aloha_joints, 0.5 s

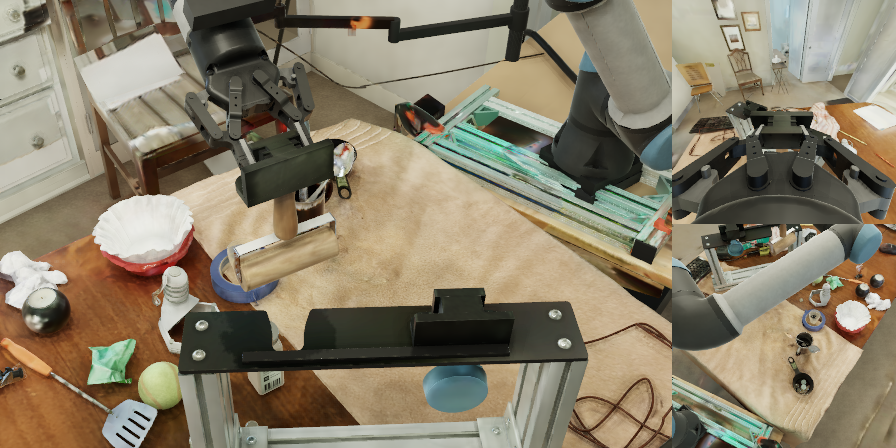R joints -196 -54 45 -64 -31 -110, 762 144 414, 8 86 -50, 100 -9 0, 51. Camera 1086 731 910, -42 -62 -67, -83 56 0
[-3.415, -0.941, 0.786, -1.110, -0.550, -1.924, 0.60]

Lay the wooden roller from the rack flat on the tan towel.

[-3.408, -0.938, 0.829, -1.144, -0.627, -1.759, 0.13]
